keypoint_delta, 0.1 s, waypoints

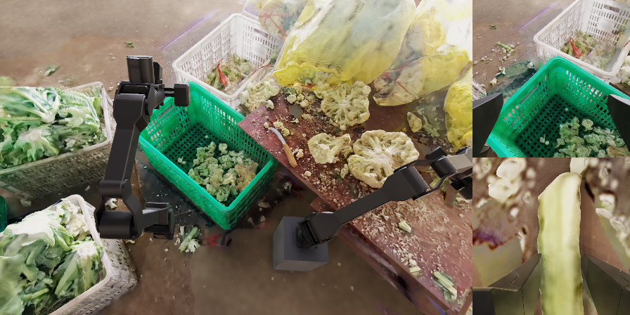R 755 917 398, 39 89 23, 51 0 -86, 32. L -220 651 562, 1 64 77, 100 3 -4, 86. Camera 931, 0 89 46, 100 0 0

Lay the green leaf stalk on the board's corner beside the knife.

R501499500494502503499502495 L500499500500500500500500500
